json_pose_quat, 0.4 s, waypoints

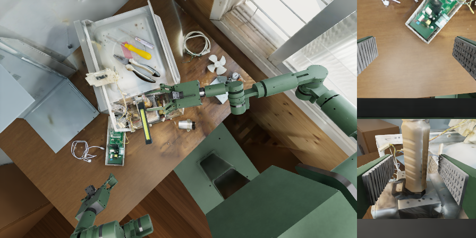R 546 86 305, 44 85 -29, 89 -47 0, 55. L 388 449 240, 27 2 -96, 4 -100 -1, 85. Camera 385 54 1083, 4 -3 -100, -58 -82 0
{"right": {"position": [0.546, 0.086, 0.305], "rotation": [0.310, -0.687, -0.414, -0.510], "gripper": 0.055}, "left": {"position": [0.388, 0.449, 0.240], "rotation": [0.009, -0.990, -0.020, -0.139], "gripper": 0.085}}

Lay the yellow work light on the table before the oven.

{"right": {"position": [0.550, 0.094, 0.301], "rotation": [0.309, -0.687, -0.415, -0.511], "gripper": 0.054}}
